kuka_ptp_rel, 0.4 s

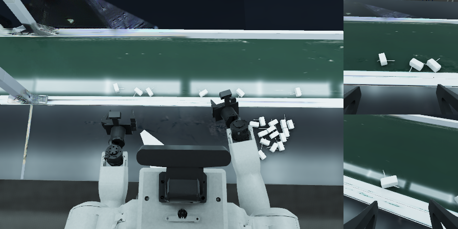R joints 15 -12 6 117 -5 -42 10, 520 -156 106, 80 29 -53, 34 -94 -1, 60. L joints -31 3 3 -126 5 26 0, 443 254 129, 93 2 -36, 3 -100 2, 90. Camera 43 16 1327, 31 2 -95, 3 -100 -1

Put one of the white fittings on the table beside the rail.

R: PTP_REL {A1 -8.06, A2 -3.23, A3 6.40, A4 -9.52, A5 0.02, A6 0.27, A7 4.67}
R: GRIP(61.0)
L: GRIP(89.5)
